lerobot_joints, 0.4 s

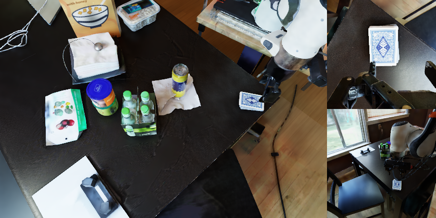R joints -14 9 29 -156 -19 163 100, 379 122 116, 1 -1 -100, 92 39 1, 75. Camera 892 80 731, -37 -28 -89, -60 80 0
{"j1.pos": -14.3, "j2.pos": 8.6, "j3.pos": 28.6, "j4.pos": -156.0, "j5.pos": -19.0, "j6.pos": 163.2, "j7.pos": 100.1, "grip.pos": 85}

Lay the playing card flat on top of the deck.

{"j1.pos": -16.1, "j2.pos": 8.5, "j3.pos": 30.1, "j4.pos": -156.1, "j5.pos": -16.1, "j6.pos": 163.1, "j7.pos": 96.5, "grip.pos": 85}
